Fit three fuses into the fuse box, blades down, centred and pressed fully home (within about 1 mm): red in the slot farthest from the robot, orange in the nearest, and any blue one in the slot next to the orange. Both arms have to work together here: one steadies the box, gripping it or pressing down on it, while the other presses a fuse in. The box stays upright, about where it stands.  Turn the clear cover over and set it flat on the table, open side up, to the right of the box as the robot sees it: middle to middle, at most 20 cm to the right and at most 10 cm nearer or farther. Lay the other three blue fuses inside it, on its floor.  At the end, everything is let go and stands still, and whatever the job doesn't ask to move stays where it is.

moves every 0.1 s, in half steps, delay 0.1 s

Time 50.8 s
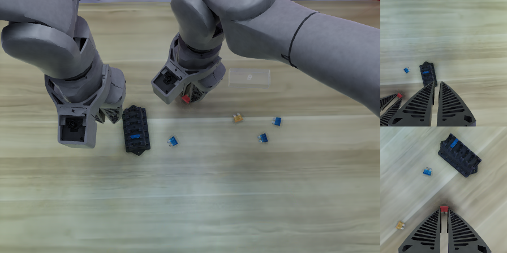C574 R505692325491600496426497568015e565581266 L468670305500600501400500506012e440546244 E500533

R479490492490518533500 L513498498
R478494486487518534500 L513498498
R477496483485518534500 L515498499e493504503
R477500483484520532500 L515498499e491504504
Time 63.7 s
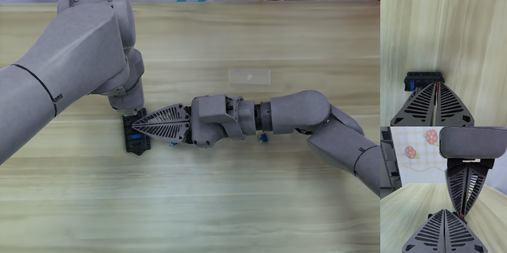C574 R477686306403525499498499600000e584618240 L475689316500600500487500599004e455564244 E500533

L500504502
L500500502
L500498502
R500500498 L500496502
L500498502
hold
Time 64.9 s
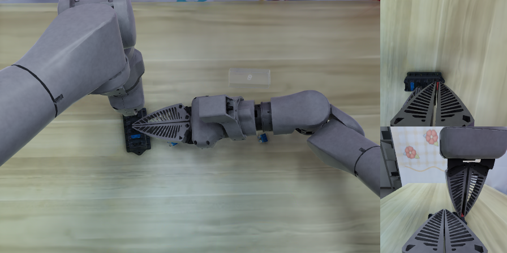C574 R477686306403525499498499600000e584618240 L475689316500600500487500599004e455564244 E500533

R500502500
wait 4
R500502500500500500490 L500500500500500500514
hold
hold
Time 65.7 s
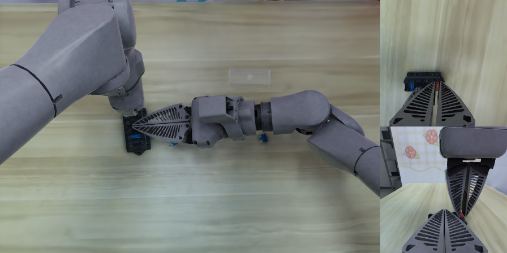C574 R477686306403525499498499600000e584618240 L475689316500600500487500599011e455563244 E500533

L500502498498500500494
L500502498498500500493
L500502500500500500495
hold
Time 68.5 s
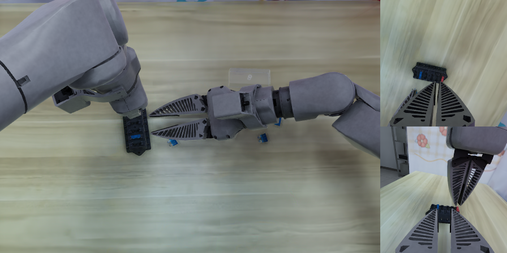C574 R488683306409540493484480597028e589609242 L477681313506600505461498592007e448553245 E500533

R546498525542472473500 L483500484500464498500
R544496523540470473500 L488498488500466498500
R543496522540468473500 L492496488498468498500
R541494520537466475500 L490498490498470498500
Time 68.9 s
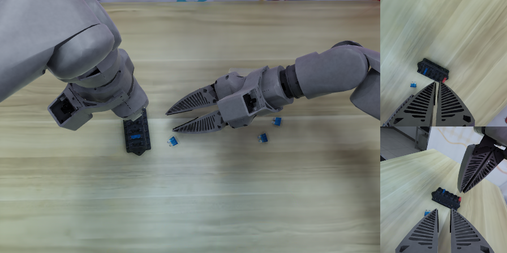C574 R498685309421561489458461582028e589603246 L477679311507599507439498579007e440551246 E500533

R537494517535464476500 L491496494500470498500
R535494517534464474500 L491496494498472498500e496492499
R535496517532462473500 L493498495498472500500e509488496
R534492515531460475500e488486518 L500486510502472498500
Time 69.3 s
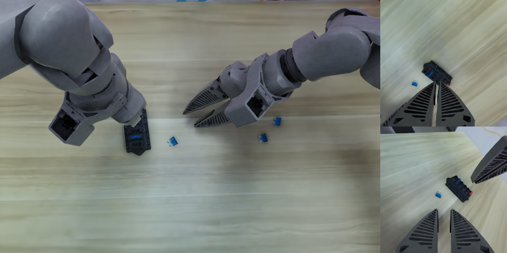C574 R508687312439578487431455557028e587597249 L476679307507600506424502564007e437551247 E500533

R535496511527458475500e484490517 L500488508502474498500
R538506501524458472500 L493492505500472500500
R538506503524456472500 L495490503498472502500
R533498508523454474500 L497488506498472502500
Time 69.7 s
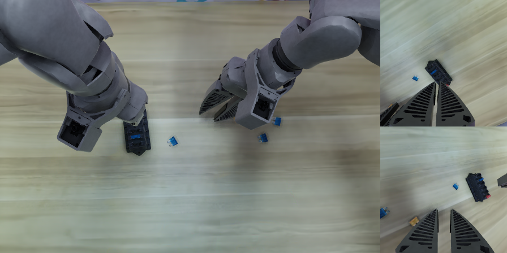C574 R517688314460591489410464525028e584594253 L477677306507600506412503548007e437550246 E500533

R533498506519454473500 L499488504500472502500
R534498504517454473500 L497488504498472502500
R534502504516452470500 L496486501497470504500
R534502502514452470500 L495484503497470506500
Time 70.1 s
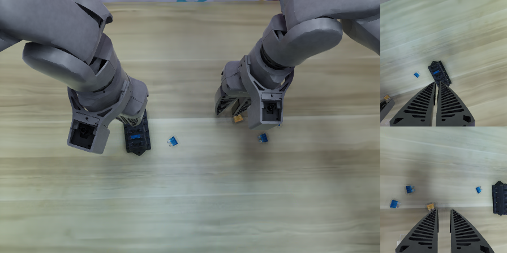C574 R526689315484598493402483490028e581591257 L477674305505600504404504529007e438549246 E500533

R524506501509460475500 L498484502497472506500
R520510500506468481500 L498486502497474506500
R510516500504484491500 L497490504497480504500
R501520496 L497494506499486504500
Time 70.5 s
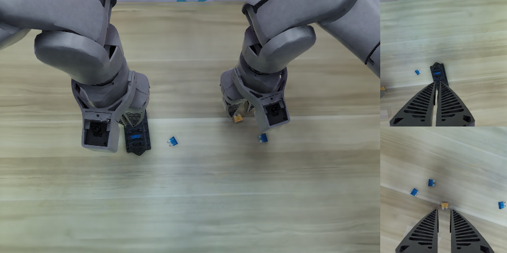C574 R533690316501600498406501465028e577591260 L477671304502600501401502510007e440549245 E500533

R501516494 L495498505500494502500
R501508496e497492504 L497500504
R498504498e497490504 L497502504
R497496506 L498504502
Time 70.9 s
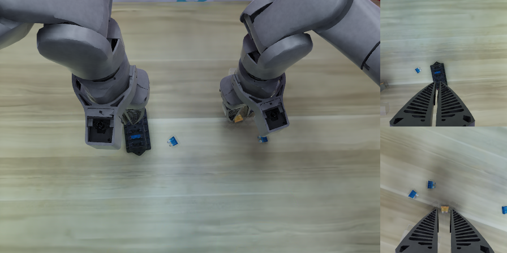C574 R533693315502600498407501464028e577591259 L477670304502600501400501506007e440549245 E500533

R497498504 L498502502
hold
hold
hold
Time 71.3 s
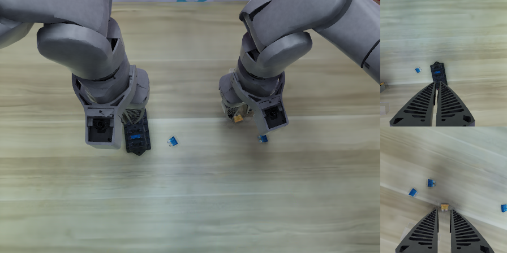C574 R533693316501600498407501464028e577590260 L477670304501600501400501506007e440549245 E500533

hold
R500508500498504500500
R500516500498508500500
R499518496
R499516494
R499514494
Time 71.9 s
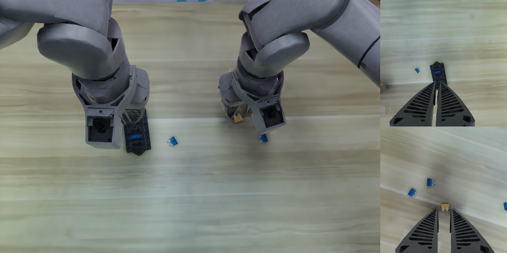C574 R533694317502600498406501467028e576591260 L477670305501600501400501506007e441549245 E500533

R500512498e502490500
R500508498e502488502
R500500500 B500500500
R500500500
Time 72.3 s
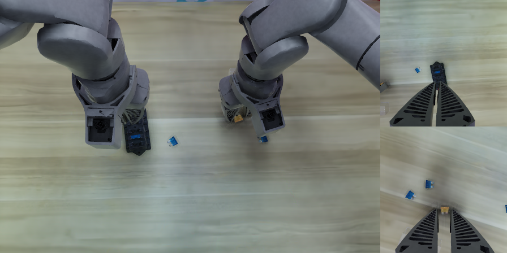C574 R533695316502600498405501467028e576591260 L477670305501600501400501506007e441549245 E500533

R500500492
R499496496
R496496497
R496496499
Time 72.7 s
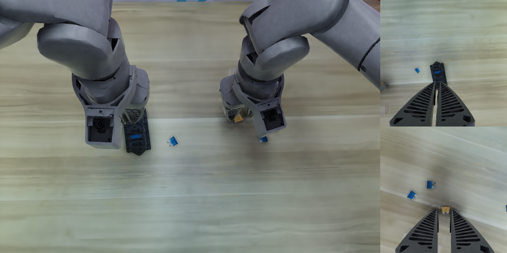C574 R533695316502600498406501467028e577591260 L477670305501600501400501506007e441549245 E500533

R496498499
R496498499
R496498497
hold
R496502501500496502500
R493506503500494502500
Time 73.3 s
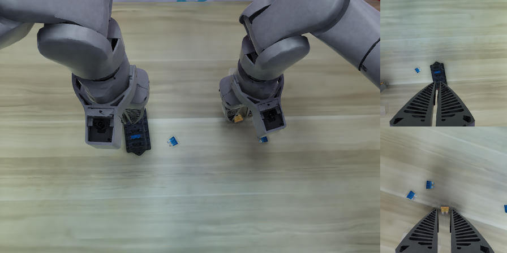C574 R533695315501600497406500467028e577590260 L477670305501600501400501506007e441549245 E500533

R498506502
R501506496
R503504496
R502504498
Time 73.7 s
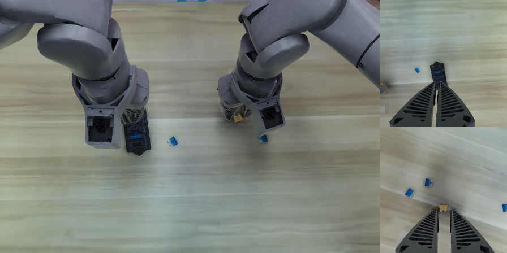C574 R532695316501600498406500465028e576591260 L477670305501600501400501506007e441549245 E500533

R502504498
R502504498
R502502498
hold
hold
R504504499
R506506499500502500500
R502504498
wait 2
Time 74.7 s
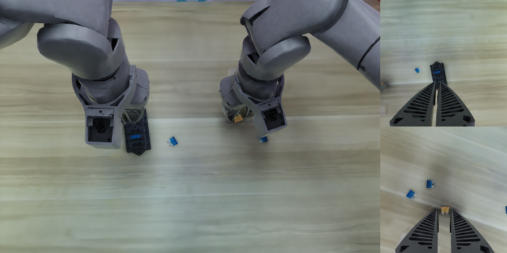C574 R533696316501600497406500465029e576591260 L477670305501600501400501506007e441549245 E500533

hold
R496502501
R494504501
R496504499
R496504499
R496504499
R496504499
R496504499
R496502499
R496504499
R496504499
R496504499500502500495
R496504499500502500495
R496502499500500500495
R496502499500500500495
R498500500500500500495
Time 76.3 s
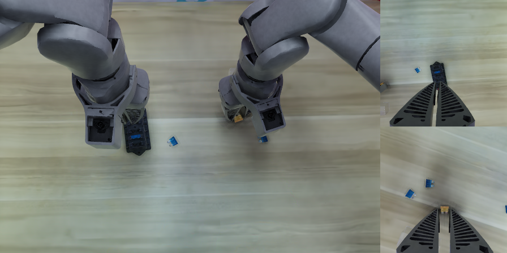C574 R533696316501600498406500466023e576591260 L477670305501600501400501506007e441549245 E500533

R498500498498500500495
R498502498498500500495
R500502498500500500495
R501500496500500502495
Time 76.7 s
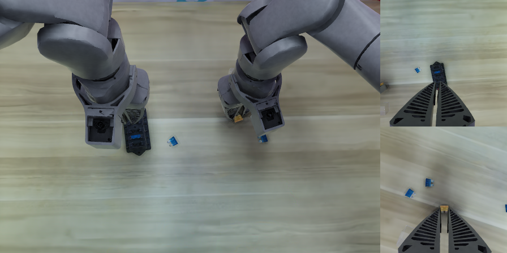C574 R532696316501600498406500466015e576591260 L477670305501600501400501506007e441549245 E500533

R502500498500500500495
R500502500500500500495
R500500500500500500509
hold
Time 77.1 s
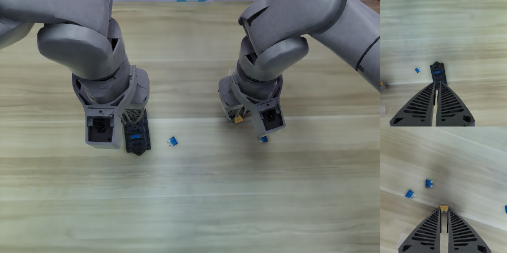C574 R532696316501600498406500466015e576591260 L477670305501600501400501506007e441549245 E500533

hold
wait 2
R500500500500500500515
R500500500500500500515
R500500502500500500510
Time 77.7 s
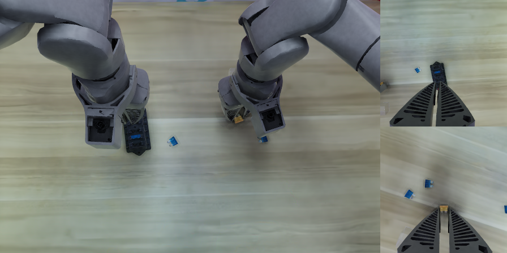C574 R532696315501600497406500466022e576591260 L477670305501600501400501506007e441549245 E500533

R506502503
R506502503
R506502503
R506502503
R506502503
R506502503
R506500503
R506498503
R508498502
R508500502
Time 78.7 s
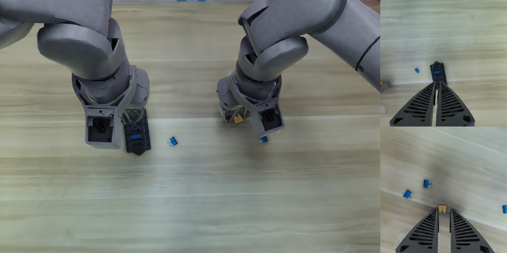C574 R532696315500600497406499466028e576591260 L477670305501600501400501506007e441549245 E500533

hold
Re499488504
Re499488504
hold
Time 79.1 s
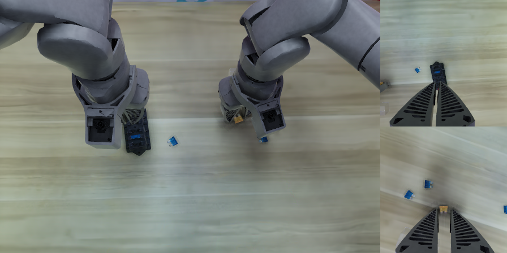C574 R532696315500600497406499466028e577590260 L477670305501600501400501506007e441549245 E500533

hold
hold
R502500500500500500495
R502500500500500500495
R500500500500500500495
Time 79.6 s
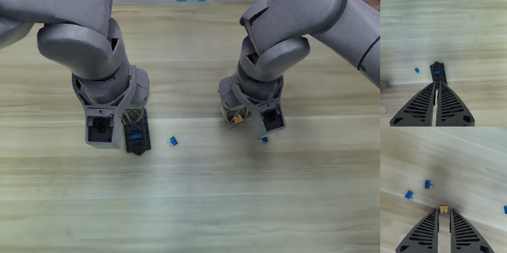C574 R532696315501600497406500466026e577590260 L477670305501600501400501506007e441549245 E500533

R498500502500500500495
R498500500500500500495
R498498500500500500495
R500498502500500500495
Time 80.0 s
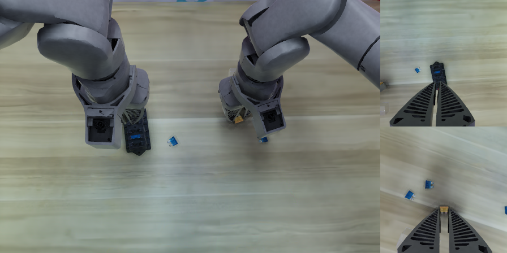C574 R533696315501600497406500466018e577590260 L477670305501600501400501506007e441549245 E500533

R500500502500500500495
R500500500500500500495
R500500500500500500495
R500500500500500500495
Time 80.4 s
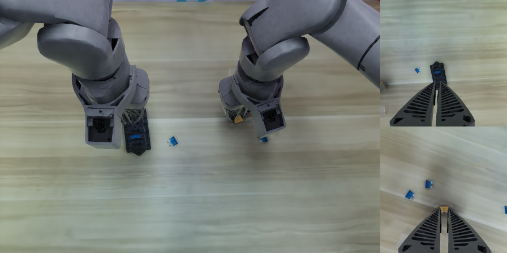C574 R532696315501600497406500466015e576590260 L477670305501600501400501506007e441549245 E500533

R500500500500500500509
hold
hold
hold
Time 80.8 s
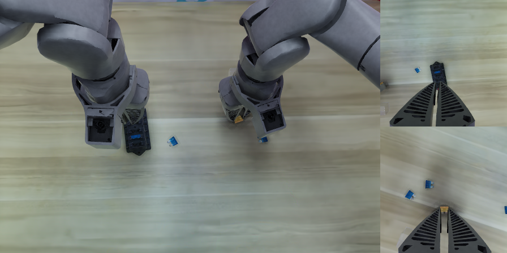C574 R533696315501600497406500466015e577589260 L477670305501600501400501506007e441549245 E500533

R498494500 L500500500500500500508
R498490500 L500500500500500500508
R494484501 L500500500500500500505
R490480500
R475478501495520515500
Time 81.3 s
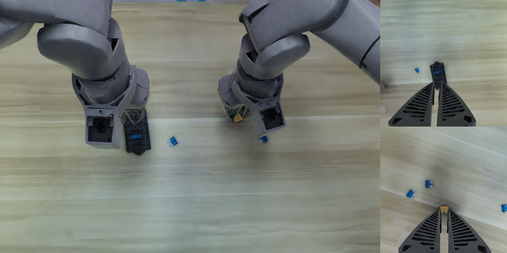C574 R532694315501600497406500466015e577589260 L477670305501600501400501506013e441549245 E500533

R463478501490538529500 L500502500
R466482508488546530500e525494486
R462484507488546530500e523498486 L500502500
R459482511486544530500 L500504500
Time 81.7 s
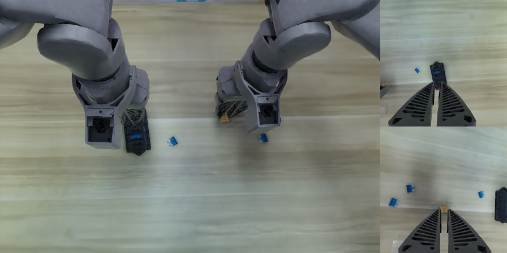C574 R523690314481598492402480491015e580588258 L477670304501600501400501506013e441549245 E500533

R462486507482544529500
R465498499478544528500
R466500496476542528500 L500504500
R467502494474542528500 L500504500e489504504
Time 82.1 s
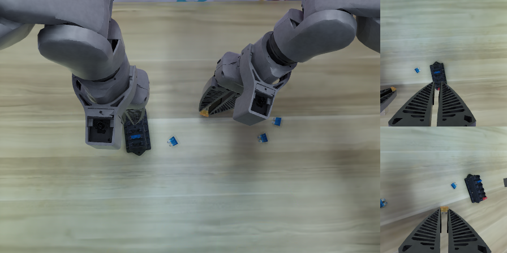C574 R513685315457589489412460524015e583590255 L477671305501600501400501506013e440549245 E500533

R467504494474542528500 Le487504504
R469508490472540527500 L498504500
R470506488470538529500 L500502500
R468506488468536528500 L500502500
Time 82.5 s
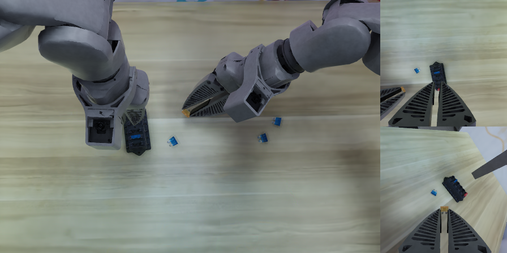C574 R504683314435575489433450555015e586595251 L477671304501600501400501506013e439550246 E500533

R468508488468534528500
R468510484466532530500 L502502500
R469510482464532530500 L500504500
R466510475462528529500
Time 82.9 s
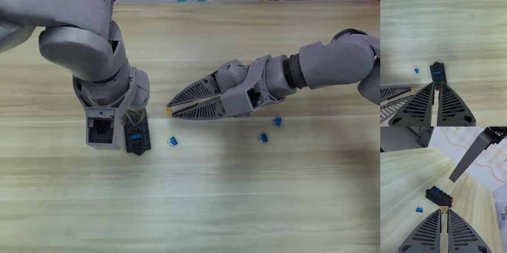C574 R496680313417556493462453580015e588602247 L477671304501600501400501506013e439550246 E500533

R464506473462526529500
R463508472461524531500 L500502500
R461504470459524531500
R461504470459520531500 L500502500
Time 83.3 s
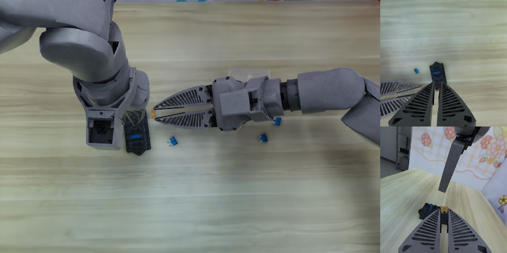C574 R488679310406533498488471595015e588610242 L477672304501600501400501506013e439550246 E500533

R461500470459518533500e490556468 L500502500
R463506472466514526500e487550471 L500504500
R468518467472510519500
R471510480484504511500
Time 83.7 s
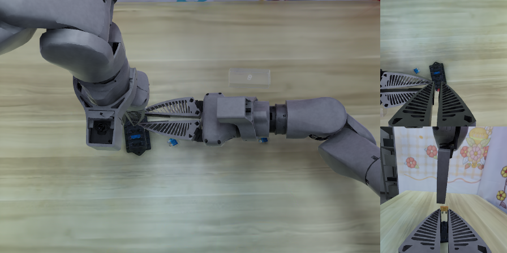C574 R480677307401513505504494600015e586618237 L477672304501600501400501506013e439550246 E500533

R474506489493500503500
R484502497
R494502497
R498504498
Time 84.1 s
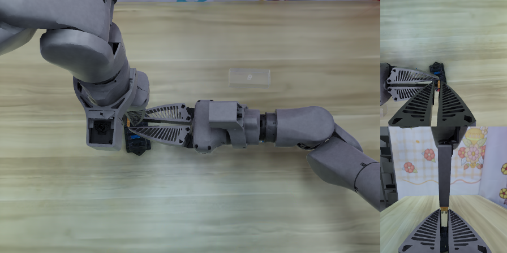C574 R477677305401510505505499600015e585620237 L477672304501600501400501506013e439550246 E500533

R498504498
hold
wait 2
L498508502502500500500
L494516501504502501500
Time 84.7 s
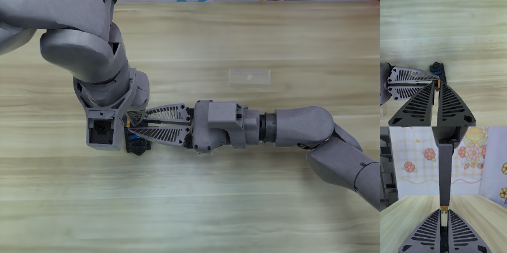C574 R476677305401510505505499600015e585620237 L477673304501600501400501506013e439550246 E500533

L494514499
L498508502
L498504502
L498504500
